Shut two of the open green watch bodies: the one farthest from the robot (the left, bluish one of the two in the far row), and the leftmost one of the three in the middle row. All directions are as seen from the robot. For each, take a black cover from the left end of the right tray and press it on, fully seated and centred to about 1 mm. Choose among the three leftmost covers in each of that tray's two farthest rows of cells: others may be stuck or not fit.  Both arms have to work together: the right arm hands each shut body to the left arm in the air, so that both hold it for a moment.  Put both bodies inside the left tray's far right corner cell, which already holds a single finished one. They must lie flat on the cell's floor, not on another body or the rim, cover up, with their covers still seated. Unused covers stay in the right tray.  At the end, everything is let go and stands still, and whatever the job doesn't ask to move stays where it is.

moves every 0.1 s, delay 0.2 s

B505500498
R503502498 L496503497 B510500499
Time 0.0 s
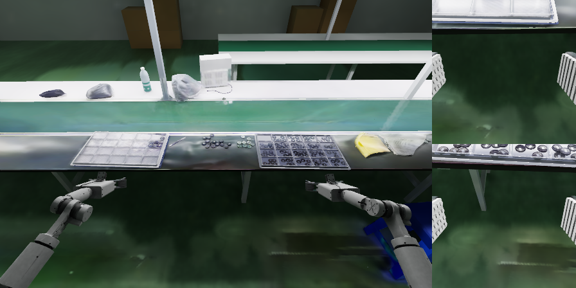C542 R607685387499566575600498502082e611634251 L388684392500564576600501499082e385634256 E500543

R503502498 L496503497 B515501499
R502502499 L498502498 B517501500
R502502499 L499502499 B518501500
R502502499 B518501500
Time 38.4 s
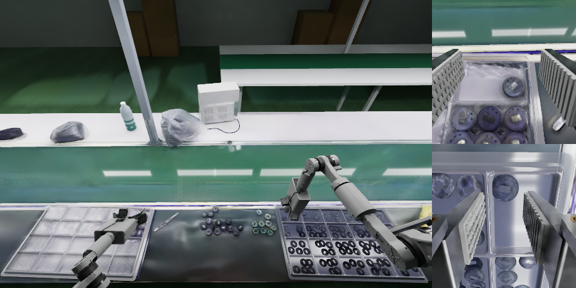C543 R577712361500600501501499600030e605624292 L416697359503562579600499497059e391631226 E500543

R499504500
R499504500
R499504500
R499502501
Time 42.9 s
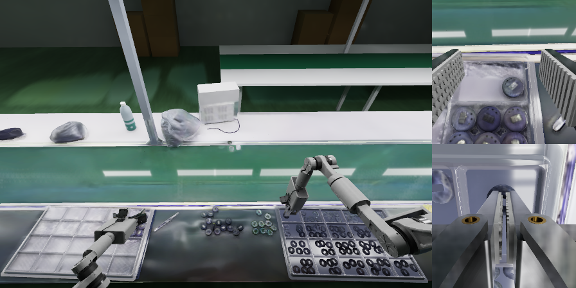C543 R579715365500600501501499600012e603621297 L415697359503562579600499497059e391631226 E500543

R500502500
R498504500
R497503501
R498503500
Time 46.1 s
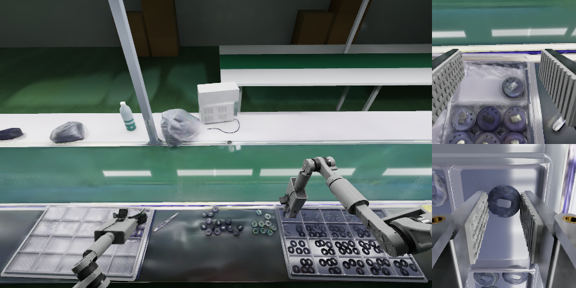C543 R578719366500600501502499600025e602620298 L416697359503562579600499497059e391631226 E500543

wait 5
R500497499
R500494499
R500496499
hold
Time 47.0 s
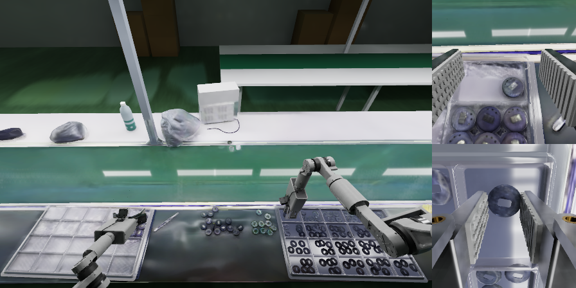C543 R578718366501600500502500600025e602621298 L416697359503562579600499497059e391631226 E500543

hold
hold
R500502501500500500507
R499503502500500501507
R499502501500500501506
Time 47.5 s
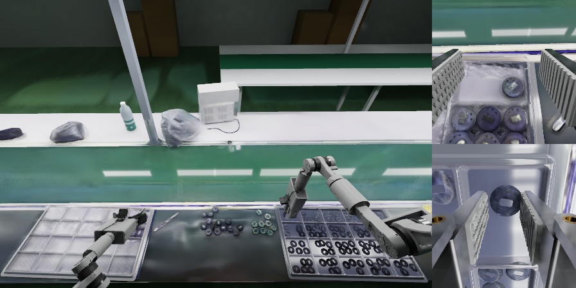C543 R578718365501600501502499600026e602621297 L416697359503562579600499497059e391631226 E500543

R500503500
R500503500
hold
hold
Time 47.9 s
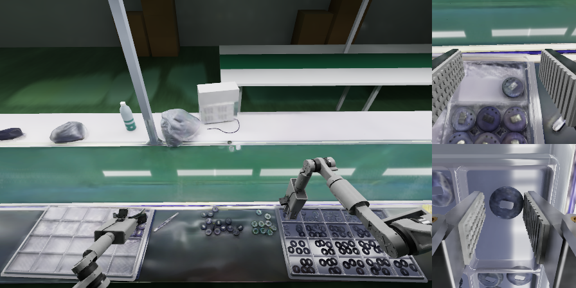C543 R578719366500600500502500600031e602621298 L416697360503562579600499497059e391631226 E500543

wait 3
R500501501500499500494
R500500501500499500494
hold
hold
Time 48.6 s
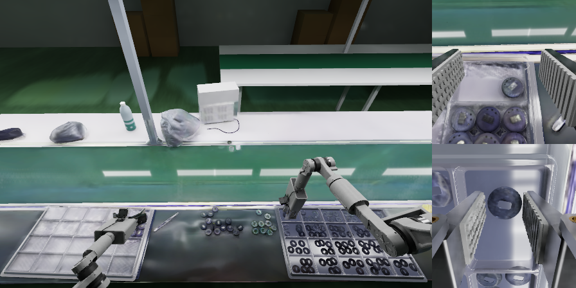C543 R578719366500600501502499600025e602620298 L416697360503562579600499497059e391631226 E500543

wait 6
R500501500500500500507
R500501500500500500507
R499500500500500500506
hold
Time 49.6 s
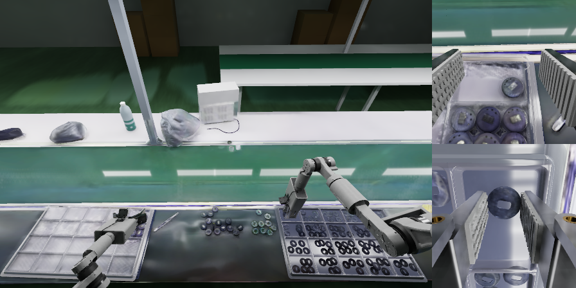C543 R578719366500600500502500600027e602620298 L416697359503562579600499497059e391631226 E500543

hold
hold
R500500501501500500496
hold
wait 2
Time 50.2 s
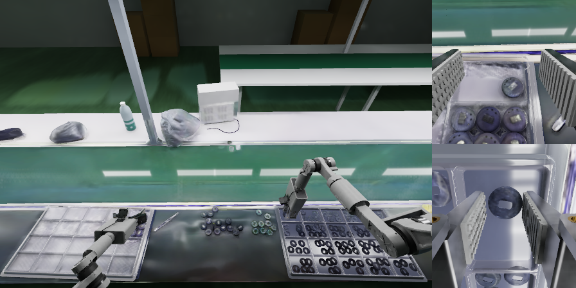C543 R578719366500600501502499600028e602621298 L416697359503562579600499497059e391631226 E500543

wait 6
R500500501500500499505
R500500501500500499505
R500500501500500500505
hold
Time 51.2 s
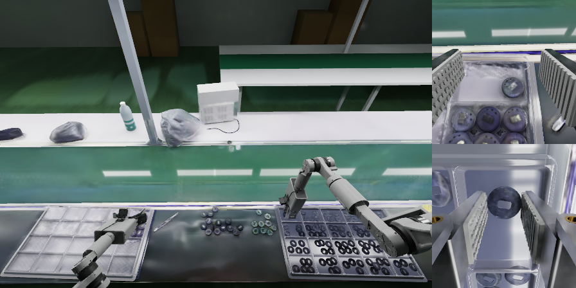C543 R578719366500600501501499600028e602620298 L416697359503562579600499497059e391631226 E500543

hold
hold
R500499500
hold
hold
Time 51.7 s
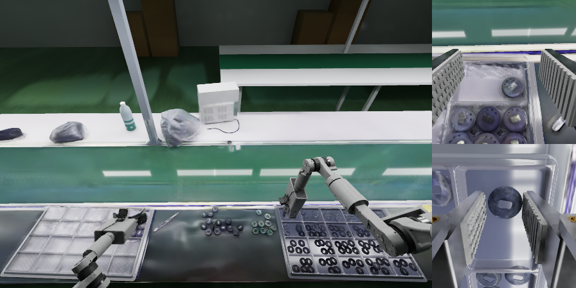C543 R578719366500600500501500600029e602620298 L416697359503562579600499497059e391631226 E500543

hold
hold
hold
R500500500500500500496
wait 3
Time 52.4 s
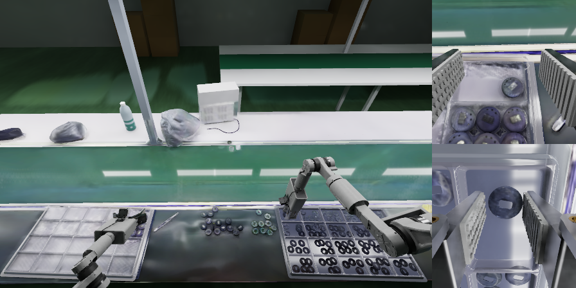C543 R578719366500600501501499600027e602621298 L416697359503562579600499497059e391631226 E500543

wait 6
R499500500500500500506
R499500501500500500506
R500500501500500500505
hold
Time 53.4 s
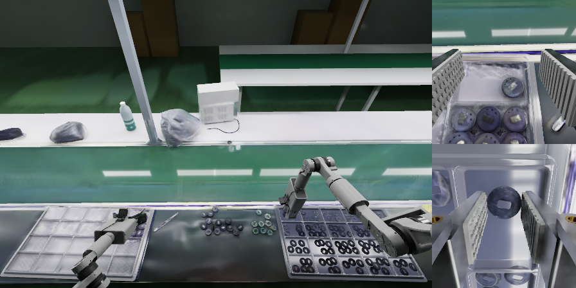C543 R578719366500600501502499600030e602621298 L416697359503562579600499497059e391631226 E500543

hold
hold
R500501500
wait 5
R500501500500500500495
R499500500500500500495
R500500500500500500495
hold
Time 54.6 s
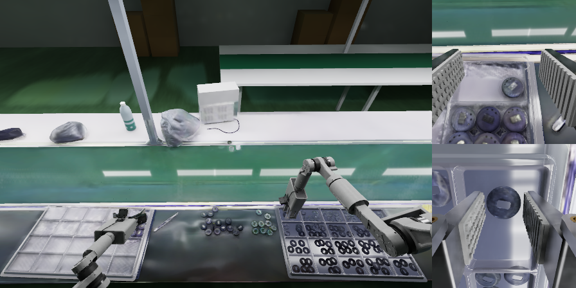C543 R578719366500600501502499600029e602620298 L416697359503562579600499497059e391631226 E500543

hold
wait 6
R499497499
R499493498
R500496499
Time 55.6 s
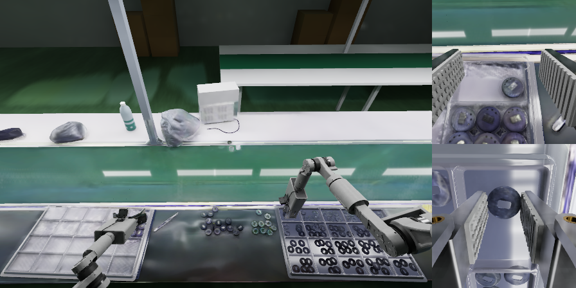C543 R578718366500600500502500600026e602621298 L416697359503562579600499497059e391631226 E500543

hold
hold
hold
R500498500
